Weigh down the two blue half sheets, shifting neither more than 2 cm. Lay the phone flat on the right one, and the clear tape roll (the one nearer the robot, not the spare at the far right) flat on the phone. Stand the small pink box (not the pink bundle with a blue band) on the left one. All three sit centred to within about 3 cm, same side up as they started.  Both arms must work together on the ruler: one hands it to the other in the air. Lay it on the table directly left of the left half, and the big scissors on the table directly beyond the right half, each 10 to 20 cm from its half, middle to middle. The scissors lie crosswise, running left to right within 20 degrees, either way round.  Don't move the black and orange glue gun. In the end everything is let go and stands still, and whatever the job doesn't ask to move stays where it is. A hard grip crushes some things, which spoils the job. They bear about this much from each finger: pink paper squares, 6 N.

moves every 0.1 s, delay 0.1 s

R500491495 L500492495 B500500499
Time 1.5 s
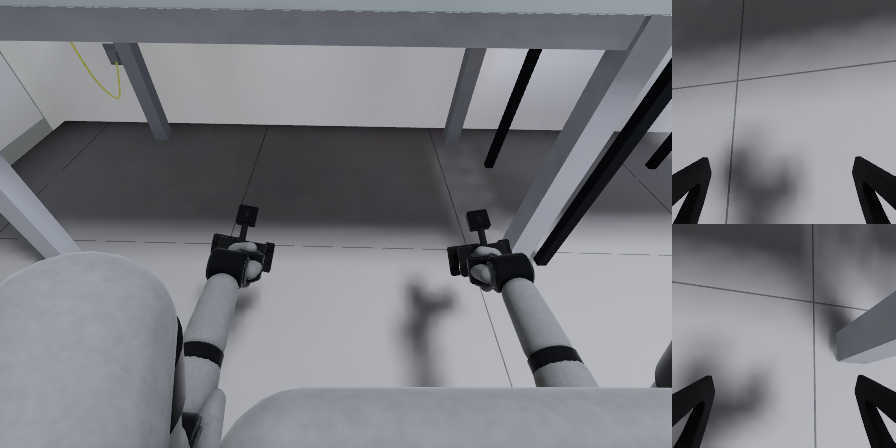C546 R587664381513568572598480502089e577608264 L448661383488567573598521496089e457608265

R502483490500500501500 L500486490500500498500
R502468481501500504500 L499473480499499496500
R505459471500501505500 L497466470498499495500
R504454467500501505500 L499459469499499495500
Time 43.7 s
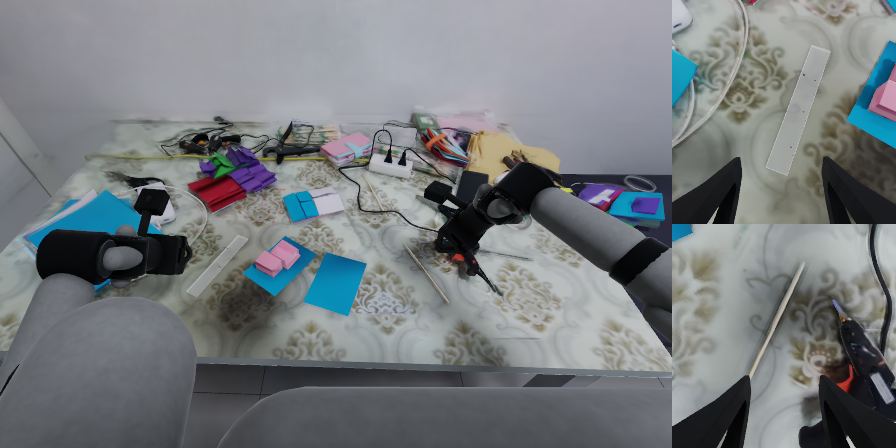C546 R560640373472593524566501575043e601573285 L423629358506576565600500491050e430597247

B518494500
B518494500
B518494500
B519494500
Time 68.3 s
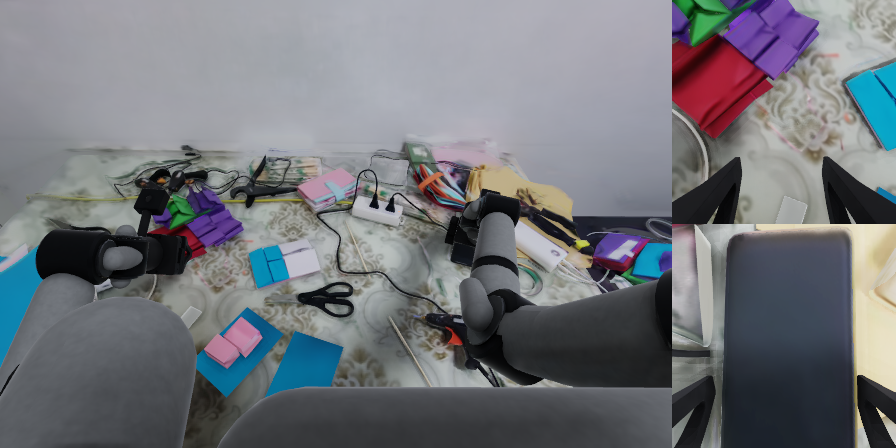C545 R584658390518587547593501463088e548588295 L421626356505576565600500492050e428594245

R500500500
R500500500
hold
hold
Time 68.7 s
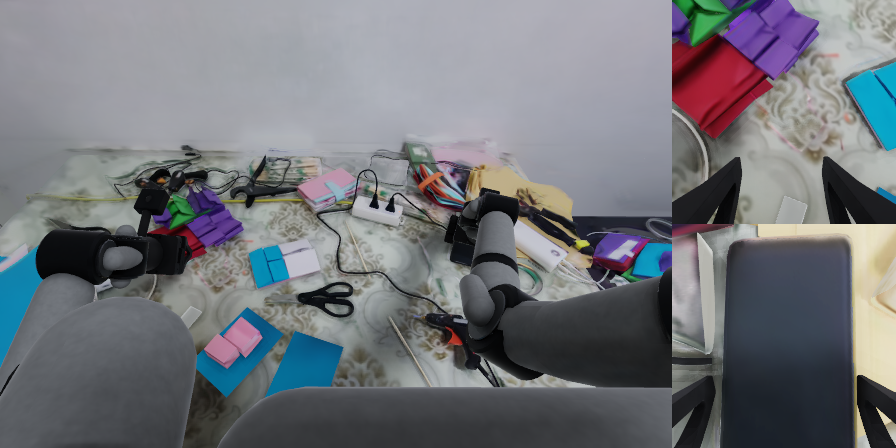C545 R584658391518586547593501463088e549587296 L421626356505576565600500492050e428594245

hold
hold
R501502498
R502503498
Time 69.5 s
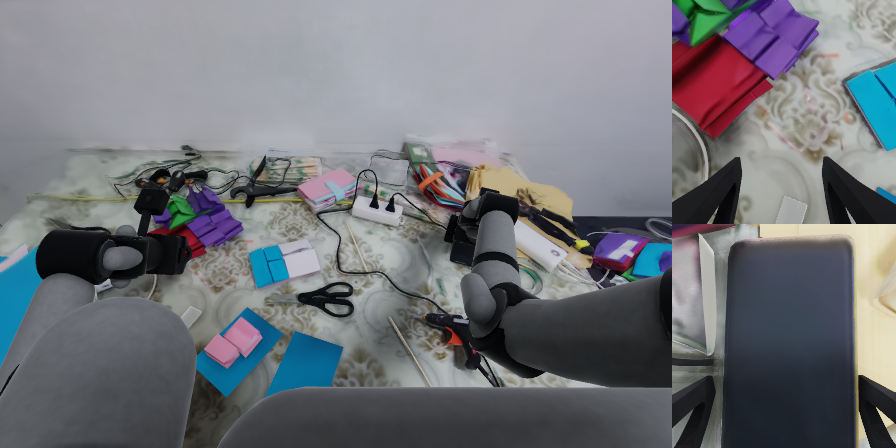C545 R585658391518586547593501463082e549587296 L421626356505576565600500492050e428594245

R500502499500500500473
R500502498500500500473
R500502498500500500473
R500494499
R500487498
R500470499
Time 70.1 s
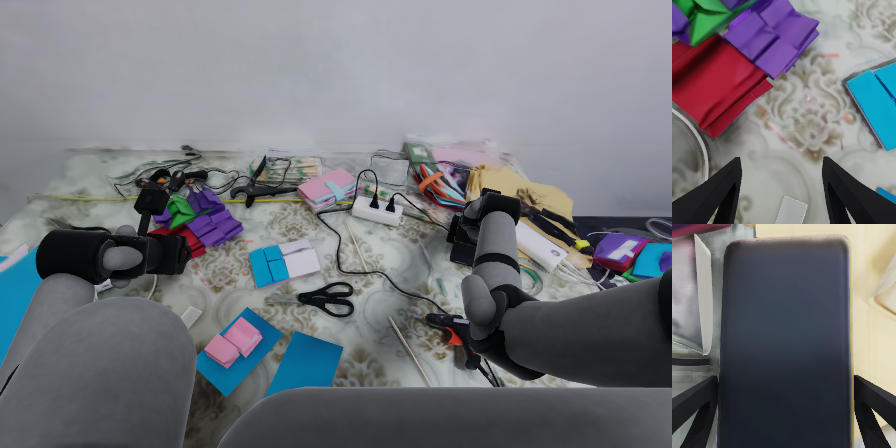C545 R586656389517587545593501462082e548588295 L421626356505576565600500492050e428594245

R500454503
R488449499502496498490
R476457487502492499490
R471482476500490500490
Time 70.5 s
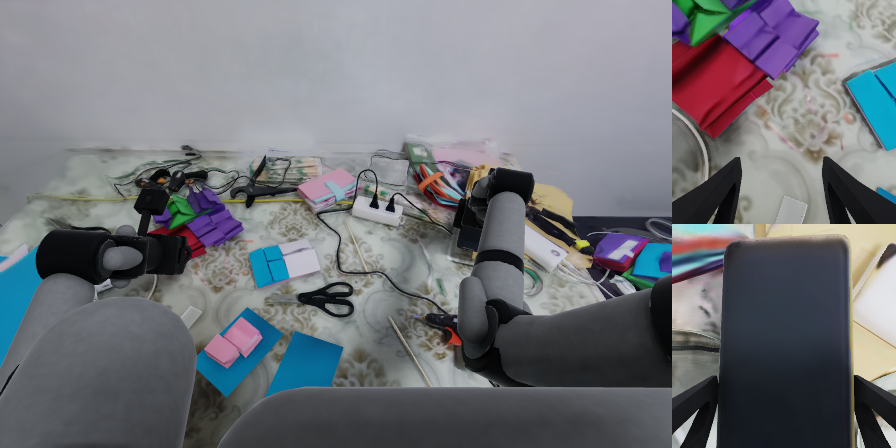C545 R577638387513586550596502471082e547594288 L421626356505576565600500492050e428594245

R477500471498490499490
R480504470498491499490
R489499482500495499490
R485496485501494499490
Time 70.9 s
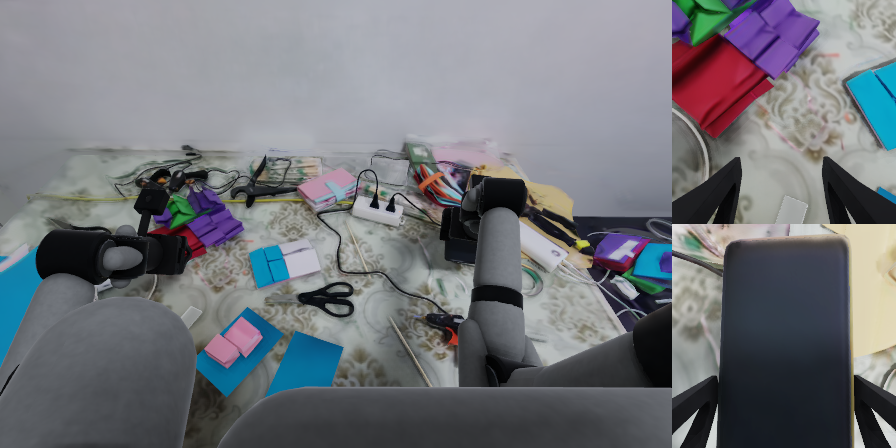C545 R570640377509587549598501482082e549601278 L421626356505576565600500492050e428594245

R478495482501491499490
R470498477500488500490
R483500483499493500490
R485498483500494500490
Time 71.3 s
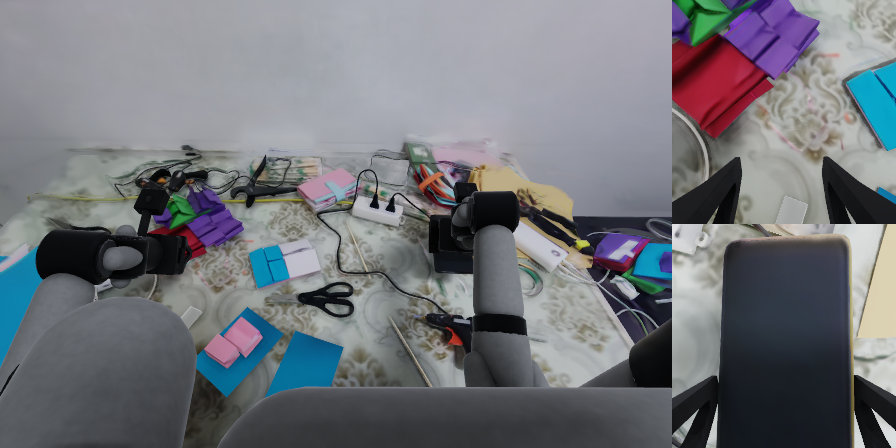C545 R561640370503587549600501494082e551605271 L421626356505576565600500492050e428594245

R478495481501491500490
R469497477501488500490
R483500483500493500490
R484498483500494500490
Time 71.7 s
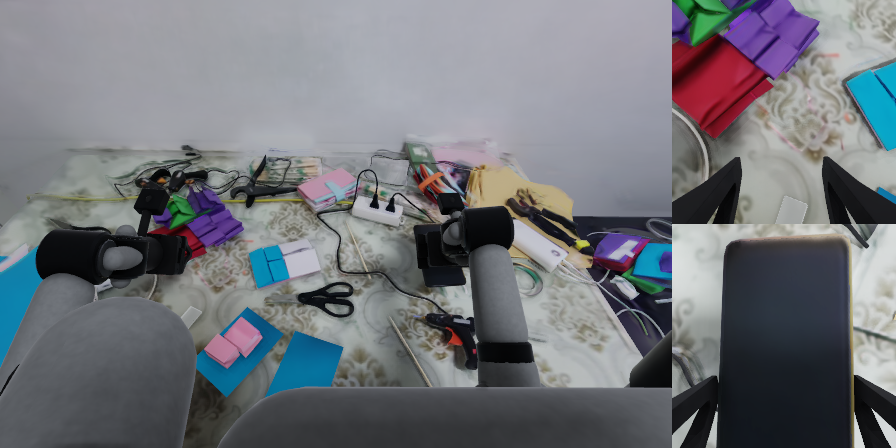C545 R552640363496587550600501506082e554608263 L421626356505576565600500492050e428594245

R478495481500492500490
R470497477500489500490
R483499484500493500490
R483498484500493500490
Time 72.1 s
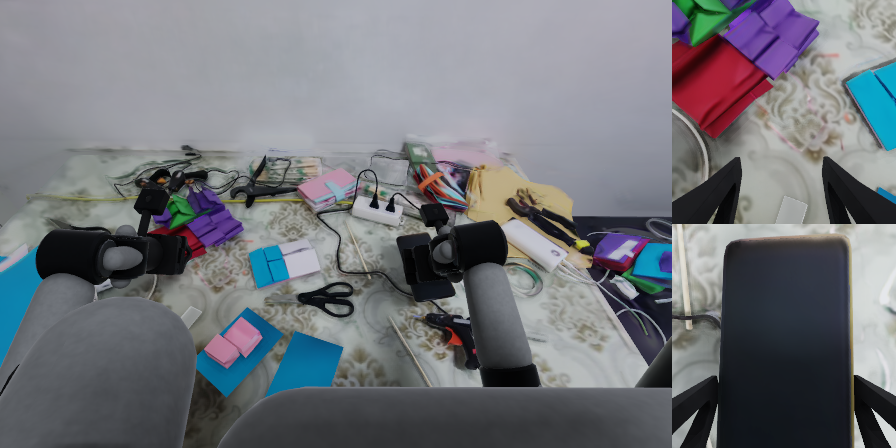C545 R543641355491587549598501518083e557609257 L421626356505576565600500492050e428594245

R477495481501491500490
R470496476501489500490
R484499483500494500490
R484498484501494500490
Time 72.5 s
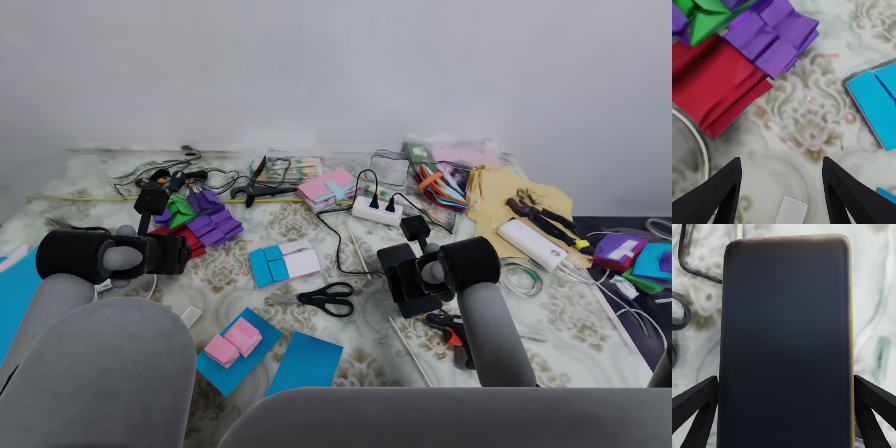C545 R534641347484587547595502530083e560609252 L421626356505576565600500492050e428594245

R478495482501491499490
R471496476501489500490
R486496486501494499490
R485496487502494499490
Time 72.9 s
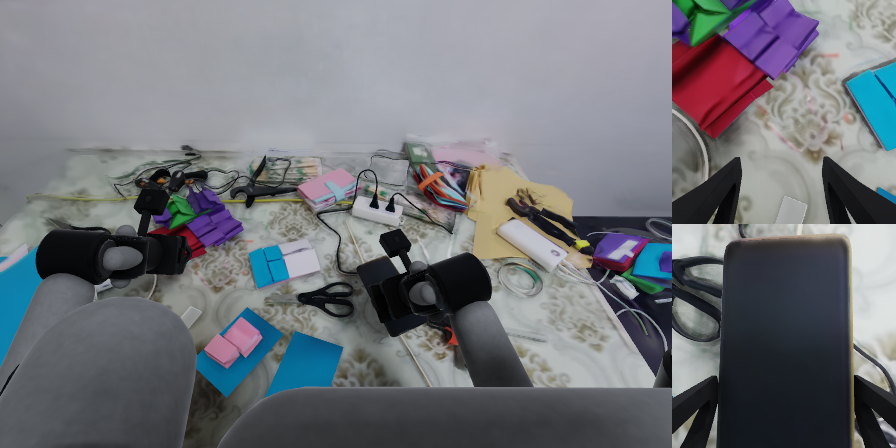C545 R525642339478587544591502541083e563609248 L421626356505576565600500492050e428594245

R478495483502491500490
R472495478502489500490
R485496487501494499490
R483495487501494500490
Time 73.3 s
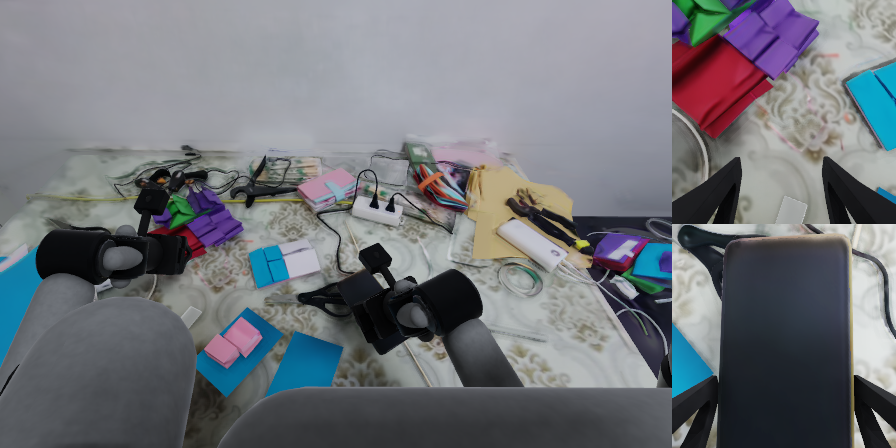C545 R515642331472587541585502553083e566608245 L421626356505576565600500492050e428594245

R480495484502492500490
R472495478502489500490e512495502
R485495490502494499490e510496504
R485495491502494499490
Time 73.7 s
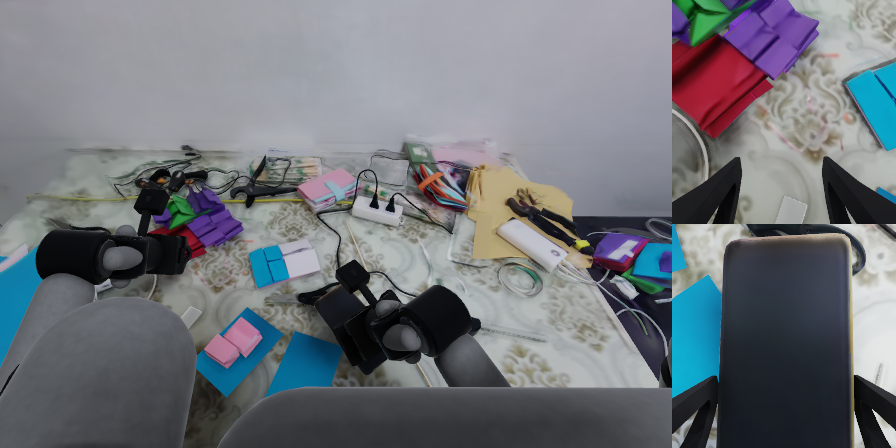C545 R507642323468587537578502562083e568607245 L421626356505576565600500492050e428594245

R479496485502491500490
R471496479502489501490
R486498489502494499490
R485497491503494499490
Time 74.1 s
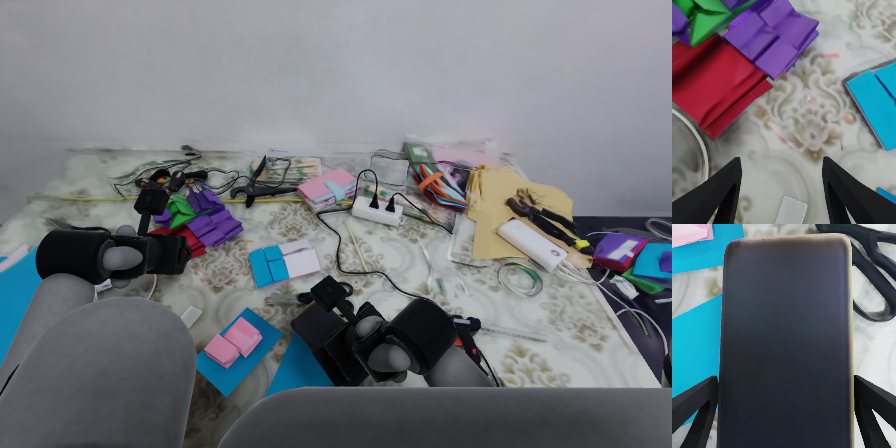C545 R497642315462587532570504572083e570606246 L421626356505576565600500492050e428594245

R479498487503492499490
R472499480502489499490
R486498492502494499490
R493506500503497500490
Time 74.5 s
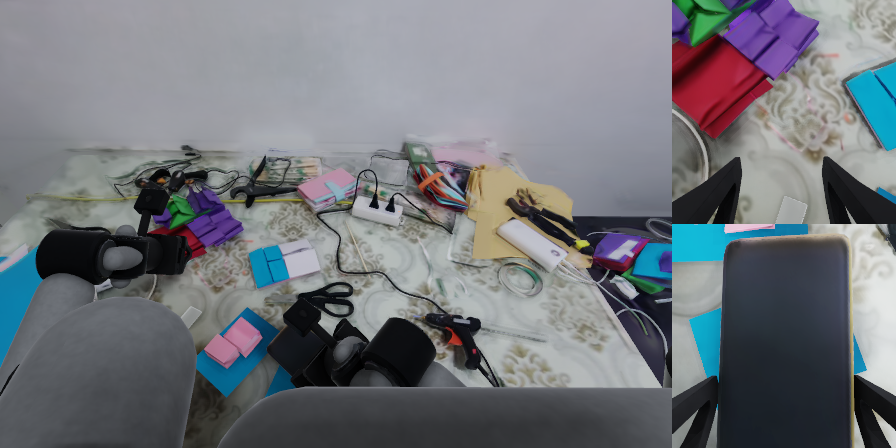C545 R489644306459587527560503580083e570606247 L421626356505576565600500492050e428594245

R493514501503498500490
R493517496501497499490
R496513498
R498510501
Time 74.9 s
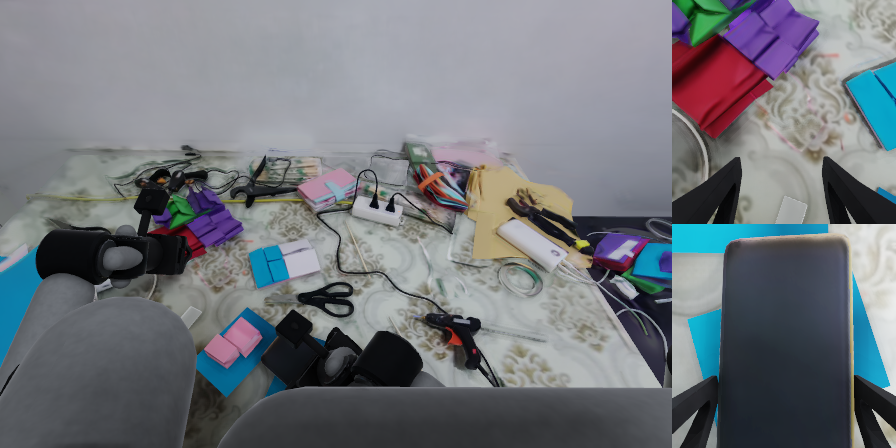C545 R487650306459587528558502581083e570606247 L421626356505576565600500492050e428594245

R500509503
R500508502
R500505502
R500502502
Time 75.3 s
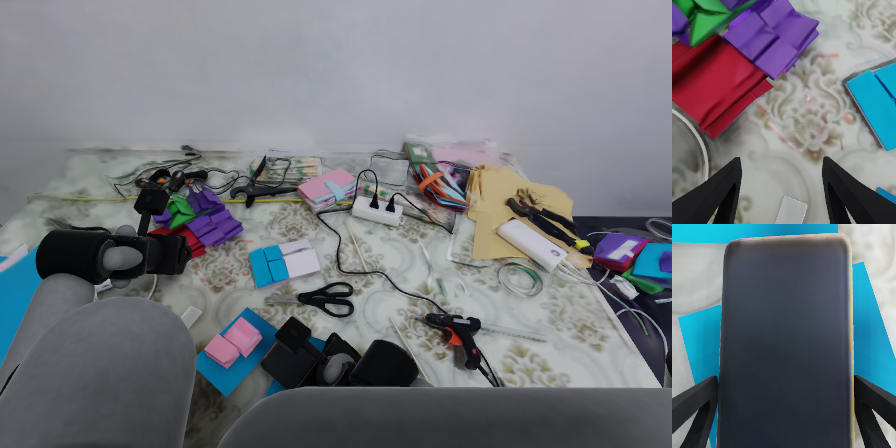C545 R487654306459587528558501581083e570606247 L421626356505576565600500492050e428594245

R500503503
R500504503
R500505502
R499502502
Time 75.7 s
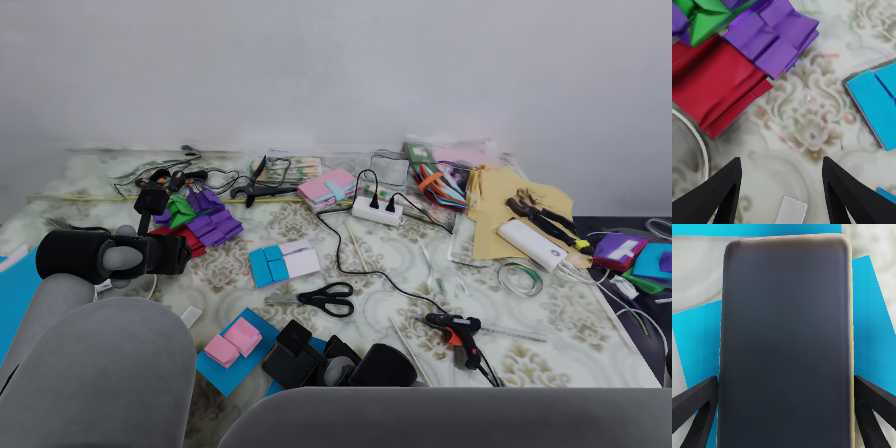C545 R487657306458587528558501581083e570606246 L421626356505576565600500492050e428594245

R500500502
R500497503
R500497503
R500497503
R500497503
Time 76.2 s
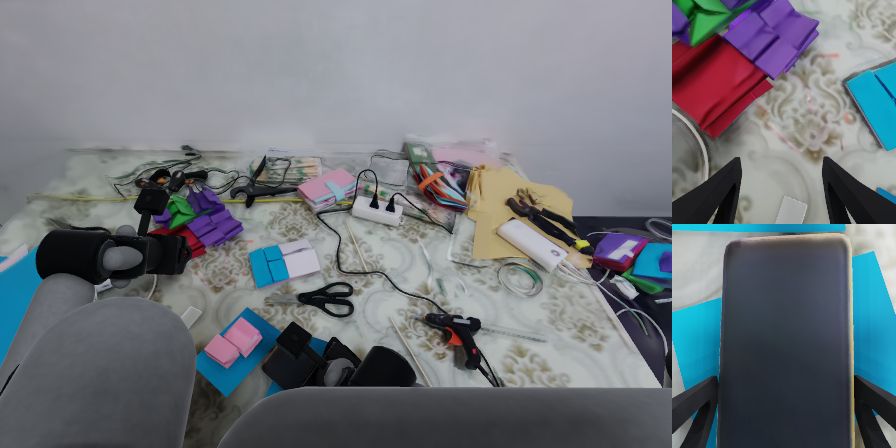C545 R487657306459587528558501581083e570606246 L421626356505576565600500492050e428594245

R499497502
R499498502
R499498501
hold
R500499500501500500514
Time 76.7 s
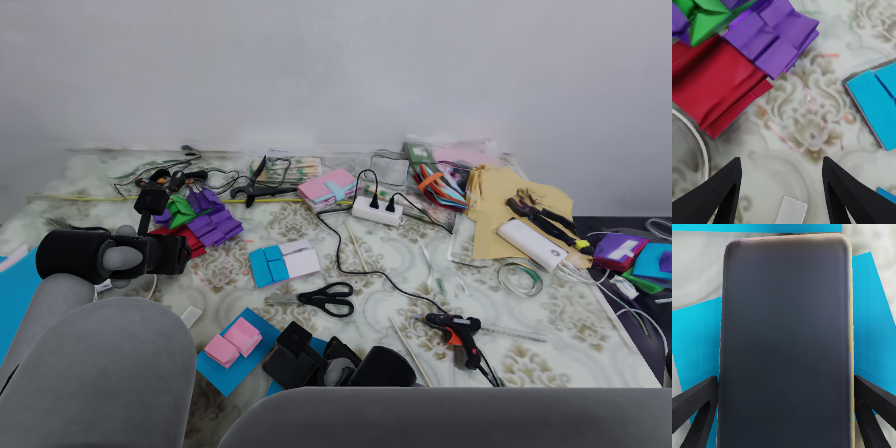C545 R487657307459587529558501581083e570606246 L421626356505576565600500492050e428594245

R500499500501500500508
R500499500500501500507
hold
hold
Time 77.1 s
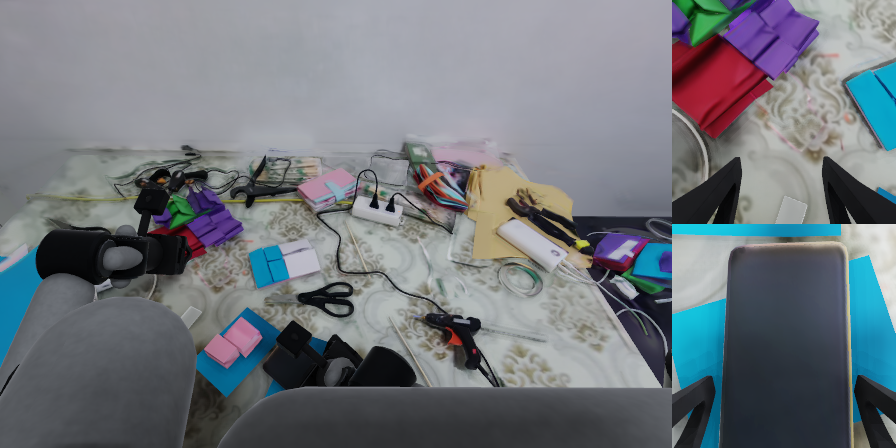C545 R487657306458586529558501581088e570606246 L421626356505576565600500492050e428594245

hold
hold
R500491500
R500482500
R504466502
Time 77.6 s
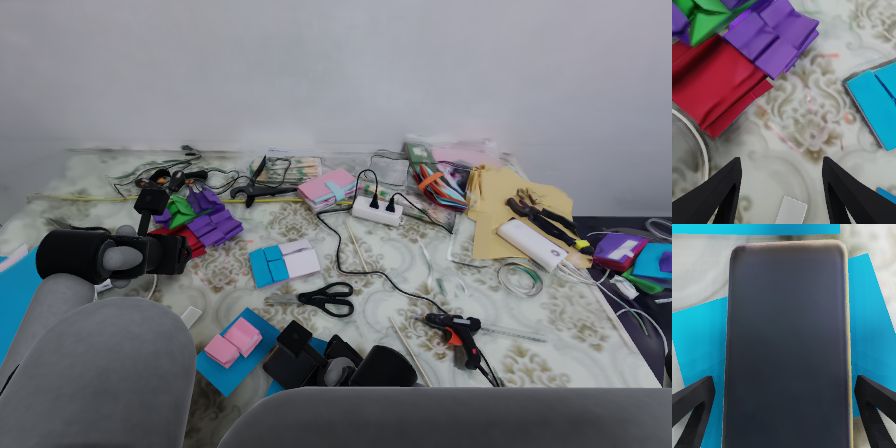C545 R487655306459587528559501581088e570606246 L421626356505576565600500492050e428594245

R507454504501502500500
R519465511502505500460
R529485512501507500460
R536496512499508498468
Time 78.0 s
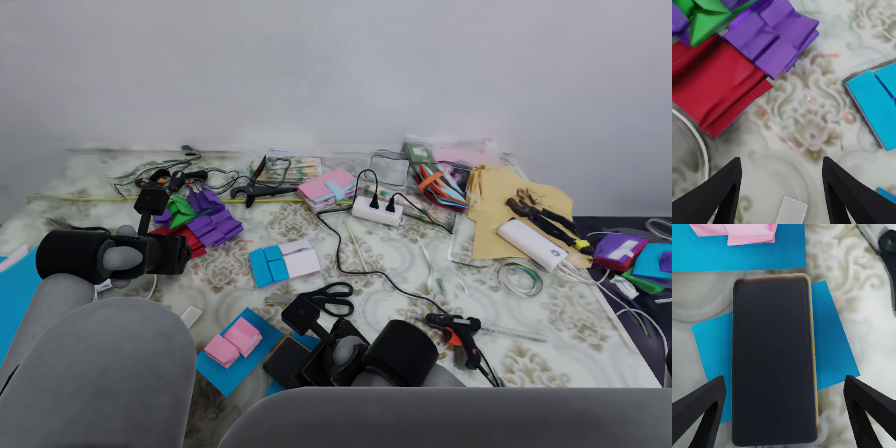C545 R496640312461586534565499576048e572605245 L421626356505576565600500492050e428594245

R522500502498505499488
R519500503499505500500
R528502507499507500500
R535502511499508500500
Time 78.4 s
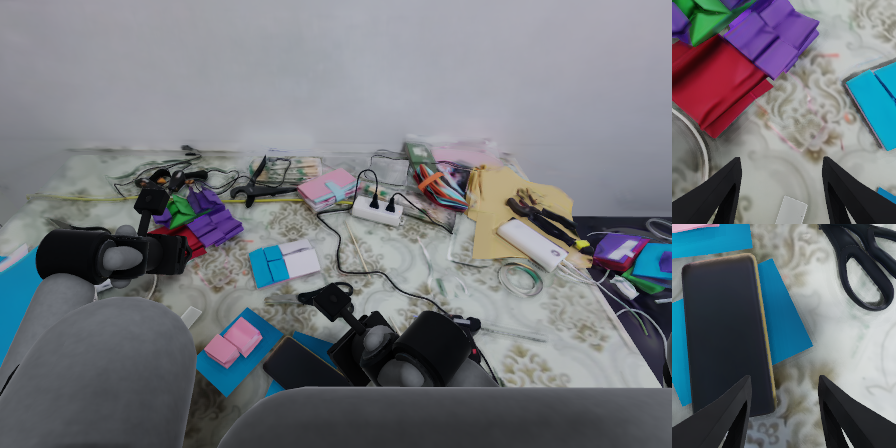C545 R506640315466586538572498569042e576604243 L421626356505576565600500492050e428594245

R520501503498504501500
R524500508500505499500
R528498513501507500500
R539499517502508498500
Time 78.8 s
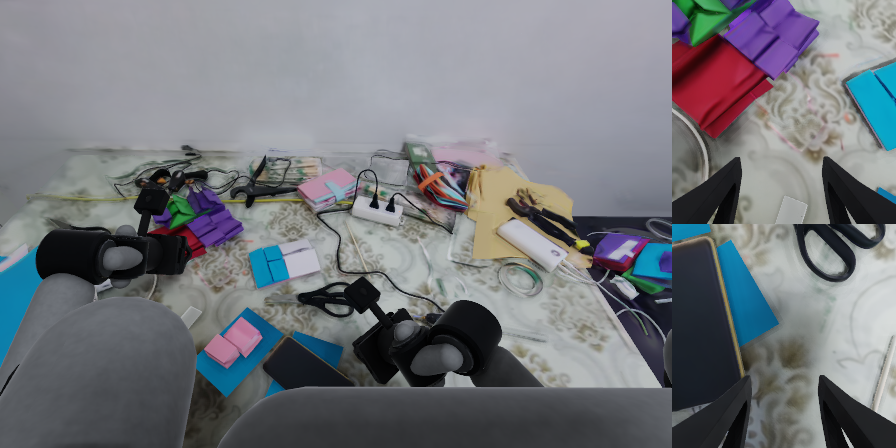C545 R516641318468587538578501563042e583602243 L421626356505576565600500492050e428594245

R523499509501505499500
R524499509501505499500
R528498512500507500500
R536498512499508500500
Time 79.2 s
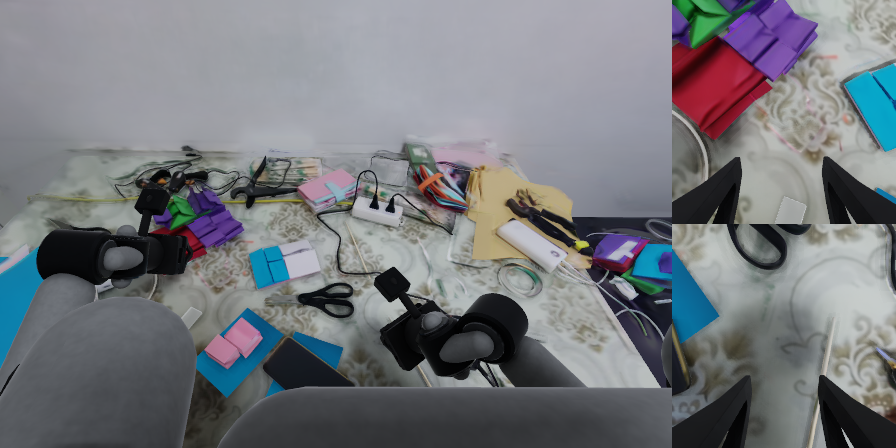C546 R533642323473587542584499555042e593598242 L423626354505576565600500492050e431594243

R520499506499505501500
R521501504499505500500
R525501507499507501500
R534500513500509500500
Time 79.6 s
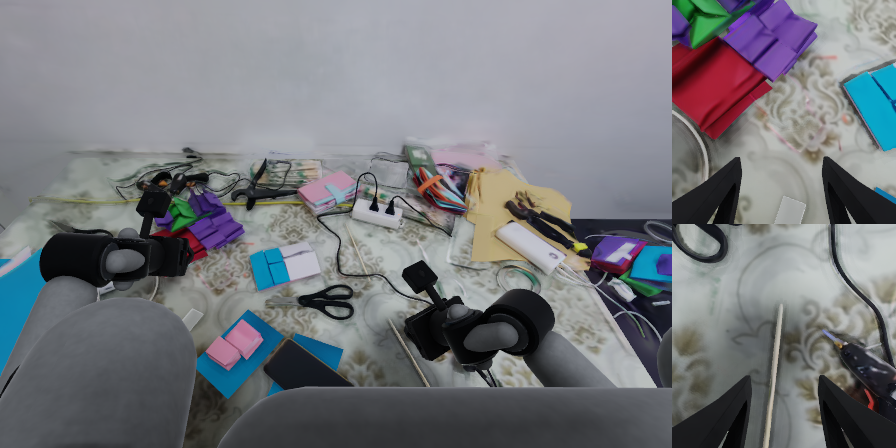C546 R544644327479587545589498546042e596598240 L423628354505576565600500493050e431595243

R519501506499505501500
R519502505499505502500
R526502508499507502500
R535502513499509500500e491507494
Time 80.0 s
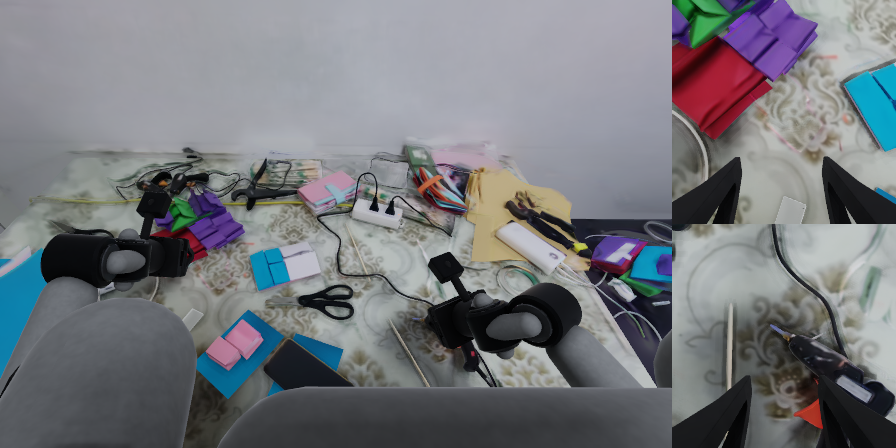C546 R554643331482586547592498538042e596598239 L423629354505576565600500493050e432595243

R519503506498505501500e489508495
R520503506499506501500
R527503508499508501500
R537503512499509500500
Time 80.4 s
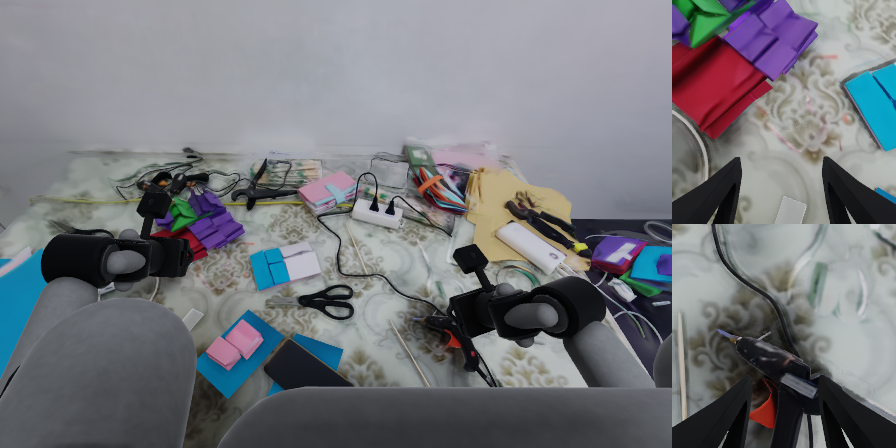C546 R565643335487586549596497529042e594600238 L423629354505576565600500493050e432595243

R519503507498505502500
R521501508499506501500
R527499512500507502500
R536500514499509501500
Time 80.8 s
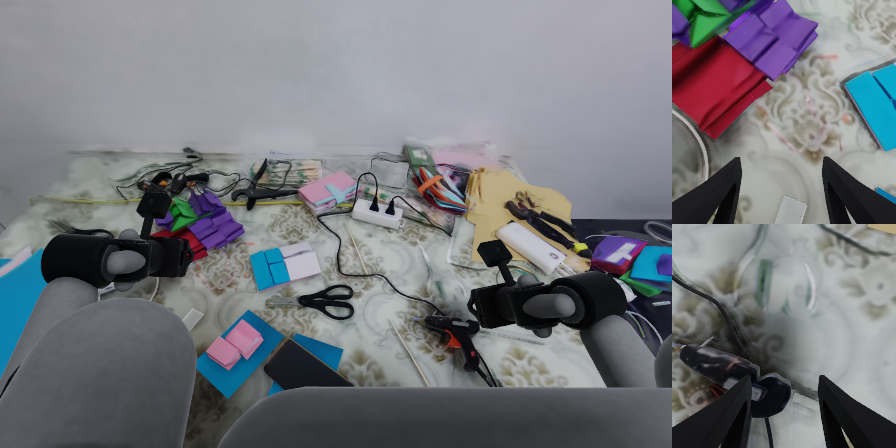C546 R576645338491587549598499520042e593600239 L423629354505576565600500493050e432595243

R521499510500506501500e496503508
R520499510500506501500e495503508
R528500512499507501500
R537499515499509500500
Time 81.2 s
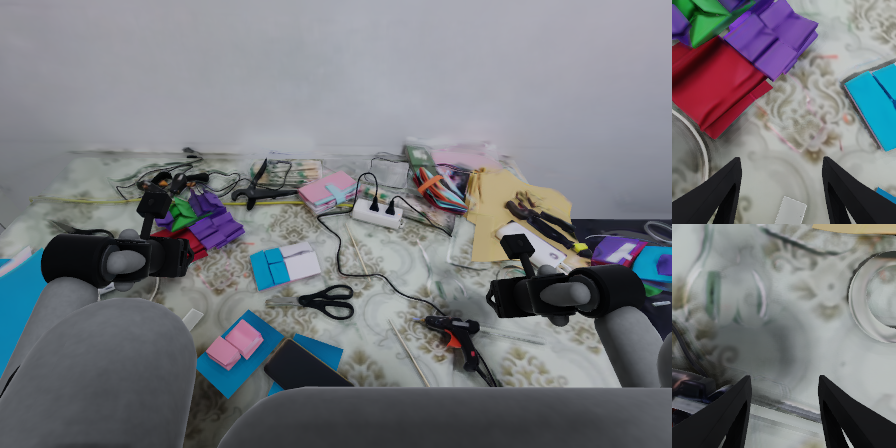C546 R589645343496587549600499509042e593601242 L423629354505576565600500493050e432595243

R523497512500506500500
R521499510500506501500
R529500511500507501500
R536499514500509501500
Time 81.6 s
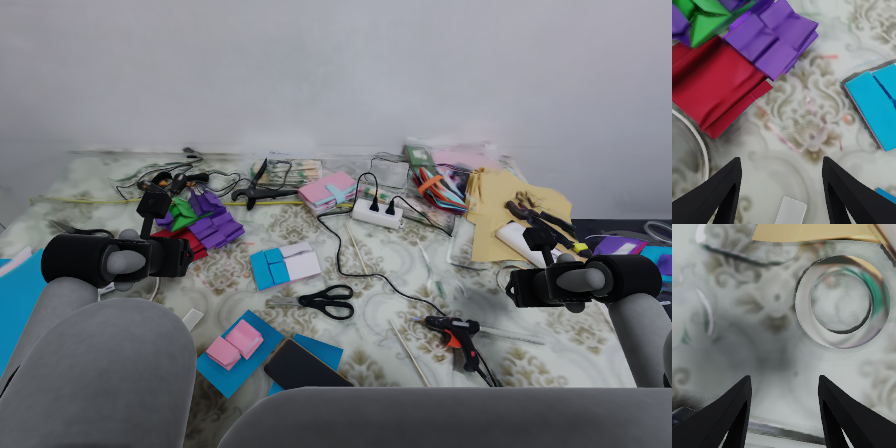C546 R598645346500588548600499500042e593600246 L423629354505576565600500493050e432595243

R523497512501506501500
R522497514501506501500
R528500515501507501500
R533499516501508500500
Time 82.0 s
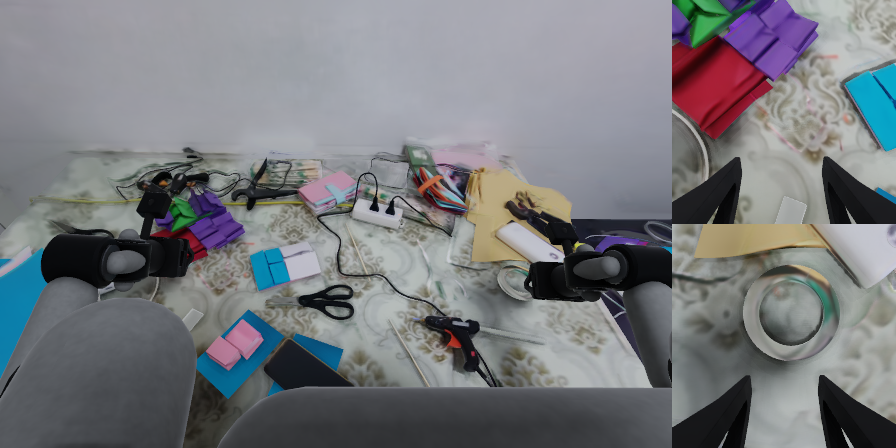C546 R609646351505588548600500491042e594599251 L423629354505576565600500493050e432595243

R522497513501506500500
R512503512501503501500
R508509512
R506511510500501500500
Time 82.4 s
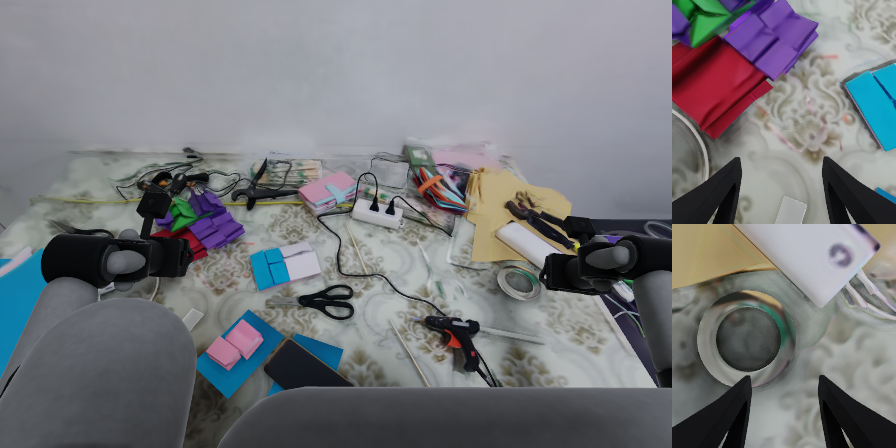C546 R616648355507587548599500485042e595598256 L423629354505576565600500493050e432595243

R504508509e497500510
R505504509
R502503508501501501500
R501504506
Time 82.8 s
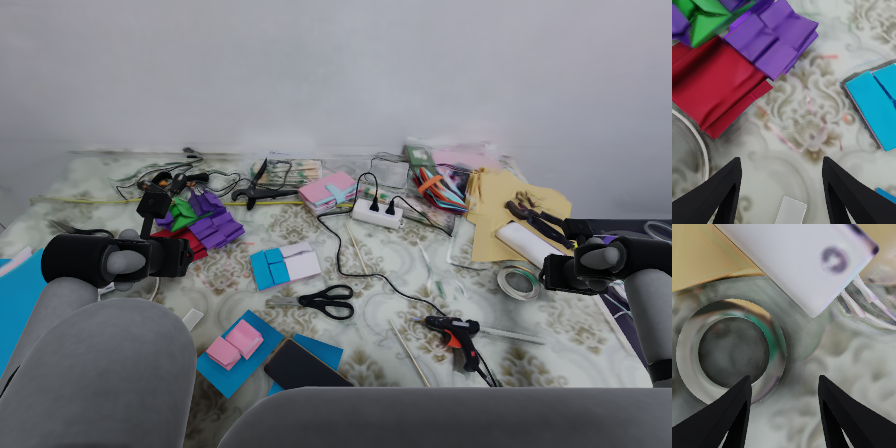C546 R618651358509588547599499483042e594597259 L423629354505576565600500493050e432595243

R500505506
R499505507
R499505506
R499502505
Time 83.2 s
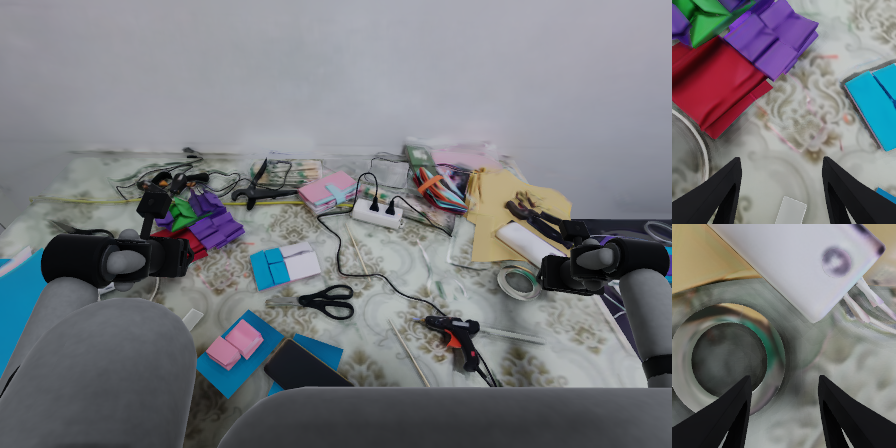C546 R619653359509588547599499483042e594597260 L423629354505576565600500493050e432595243

R499500504
R499499503
R499499503
R499500502
R499499502
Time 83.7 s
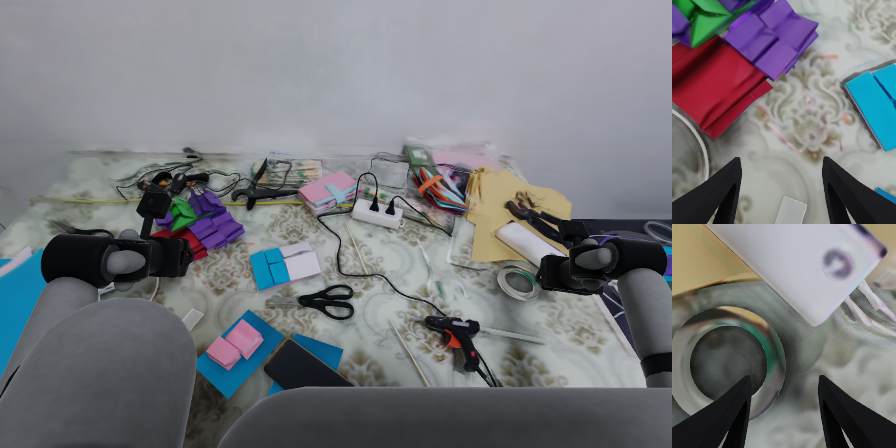C546 R619653359509587548599499483042e594597260 L423629354505576565600500493050e432595243

R499499502
hold
hold
hold
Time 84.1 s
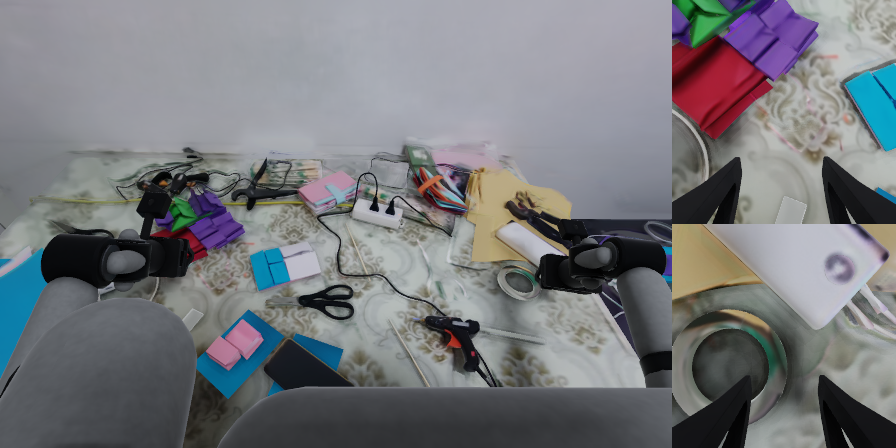C546 R618653360508587548599500483042e594597261 L423629354505576565600500493050e432595243

hold
R499503500
R498505501
R497505500
R498504501
R499505502
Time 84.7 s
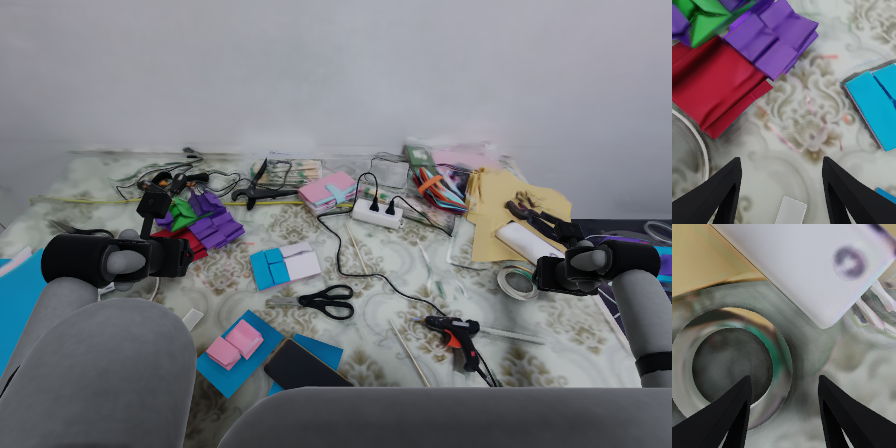C546 R618656360508587548599500483042e593597261 L423629354505576565600500493050e432595243

R499504501
R500503502
R501503504
R500504503
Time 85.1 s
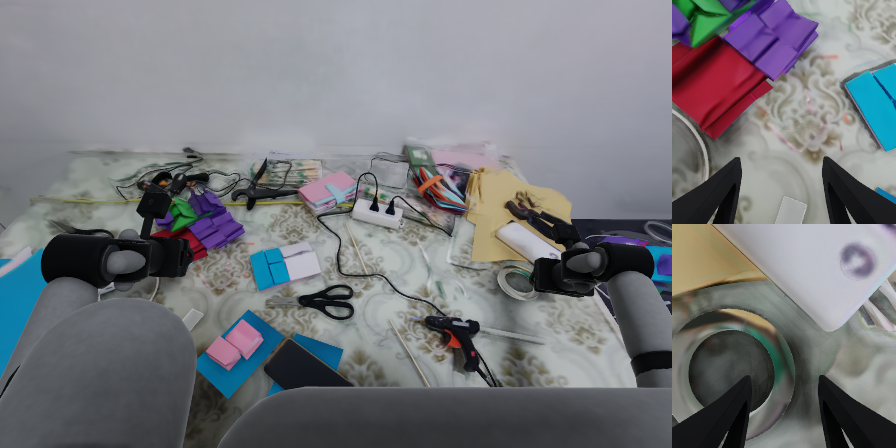C546 R617658361508587548599500483042e593597262 L423629354505576565600500493050e432595243

R500504503
R501504504
R500503504
R500503503
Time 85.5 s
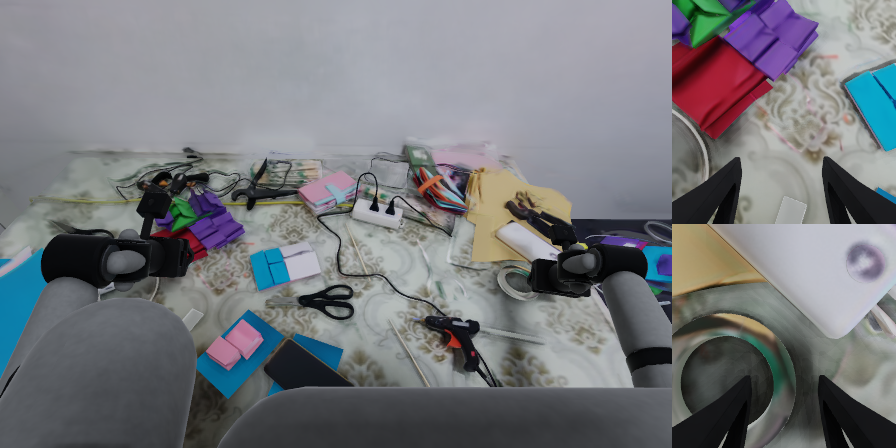C546 R617660362508587548599500483042e593596264 L423629354505576565600500493050e432595243

R501504503
R501504502
hold
hold
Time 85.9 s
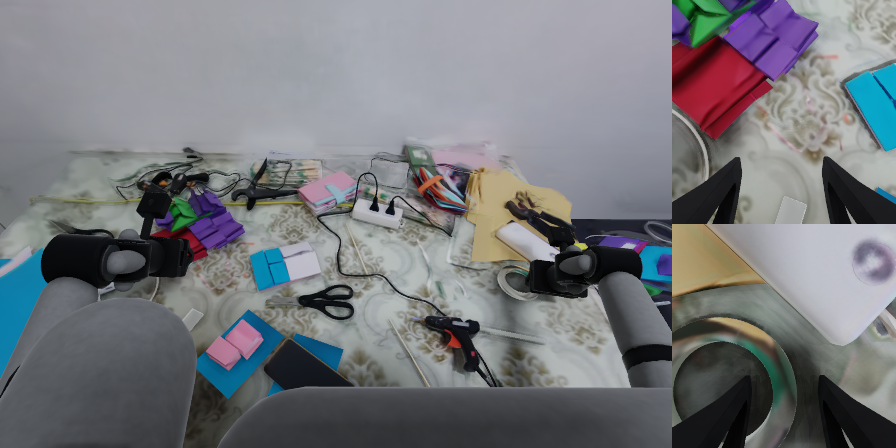C546 R618662363508587548599500483042e592596264 L423629354505576565600500493050e432595243

hold
hold
hold
R500499500500500500460
R500499500500500500460
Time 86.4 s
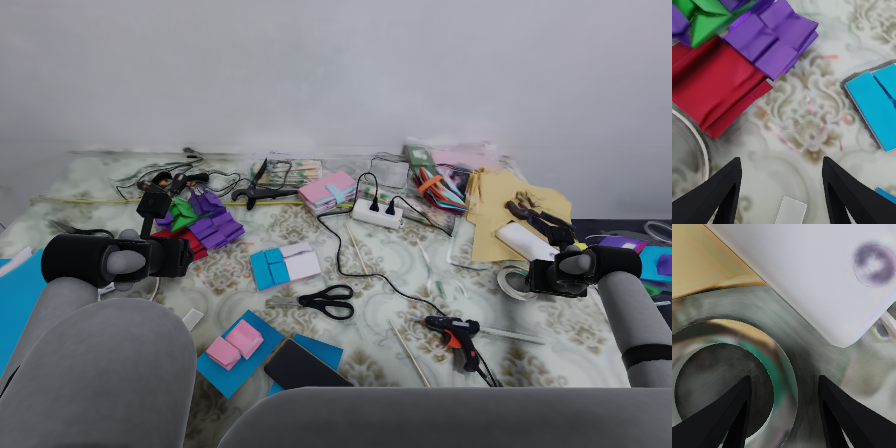C546 R618662363508587548599500483020e592596265 L423629354505576565600500493050e432595243

R500499500500500500474
R500499500500500500486
R500499500500500500486
R500499500500500500486
R500491500
R500483500
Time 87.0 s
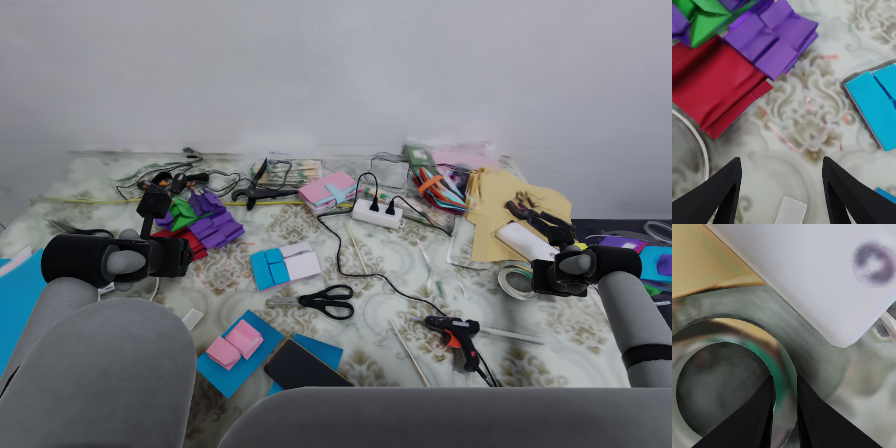C546 R617661363508588548599500484014e592596264 L423629354505576565600500493050e432595243

R500467500
R501457498
R489458493500496500490
R476465487499493500490
